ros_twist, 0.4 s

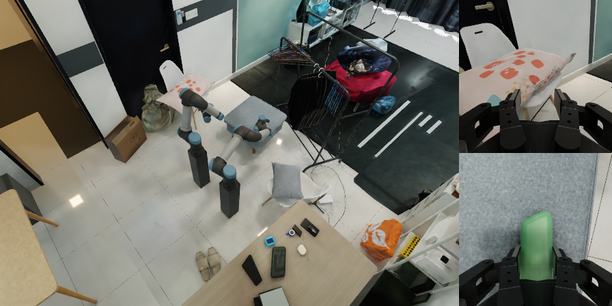R 838 110 407, 25 7 -97, 24 -97 -1, 35. L 389 633 700, 46 85 -25, 85 -50 -17, 43. Camera -817 -1176 2728, 39 45 -80, 75 -66 0

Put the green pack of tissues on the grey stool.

right_twist: {linear: {x: 0.000, y: -0.001, z: 0.001}, angular: {x: 0.00, y: 0.00, z: 0.00}}
right_gripper: {position: 0.054}
left_twist: {linear: {x: 0.000, y: 0.000, z: 0.000}, angular: {x: 0.00, y: 0.00, z: 0.00}}
left_gripper: {position: 0.043}
